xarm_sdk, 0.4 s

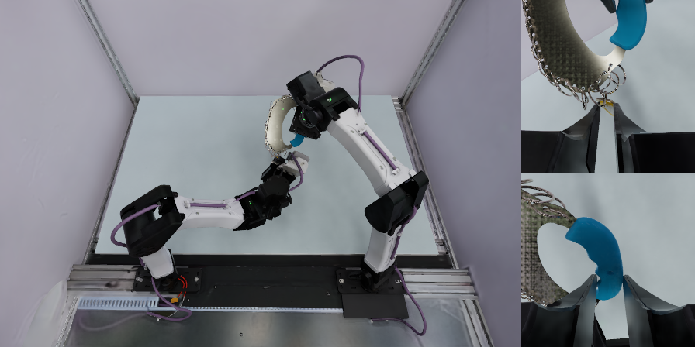R 374 -96 262, 60 -1 -80, -25 -95 -18, 27. L 310 -28 201, 97 -22 -8, -23 -88 -41, 13. Camera -192 11 952, 52 2 -85, 1 -100 -1
right.set_servo_cartesian([373.7, -96.4, 261.7, -167.4, -35.3, -22.2])
right.set_gripper_position(270)
left.set_servo_cartesian([309.8, -28.0, 200.6, -101.5, -65.1, -92.0])
left.set_gripper_position(126)

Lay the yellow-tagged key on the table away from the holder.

right.set_servo_cartesian([373.8, -96.3, 261.6, -167.4, -35.3, -22.1])
right.set_gripper_position(0)
left.set_servo_cartesian([310.0, -28.0, 200.8, -101.5, -65.2, -92.0])
left.set_gripper_position(0)
